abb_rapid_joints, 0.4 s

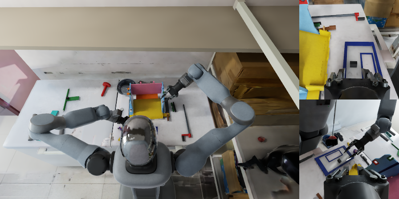R joints 70 39 -97 86 67 31 -81, 417 -117 292, -26 67 -69, 65 65 39, 22. L joints 119 28 -64 -118 -60 4 36, 329 74 57, -4 -71 -70, -100 6 0, 46. Camera -174 -43 1177, 56 1 -83, 1 -100 -1
T_ROB_R: MoveAbsJ [69.8,39.3,-96.7,86.5,66.6,31.1,-81.4], vmax, fine, tool0;
T_ROB_R: g_MoveTo 22.2;
T_ROB_L: MoveAbsJ [119.1,27.8,-64.5,-118.0,-60.1,4.3,36.1], vmax, fine, tool0;
T_ROB_L: g_MoveTo 46.0;

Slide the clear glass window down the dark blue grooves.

T_ROB_R: g_MoveTo 23.5;
T_ROB_L: MoveAbsJ [120.0,28.4,-64.5,-118.4,-59.8,4.0,34.8], vmax, fine, tool0;
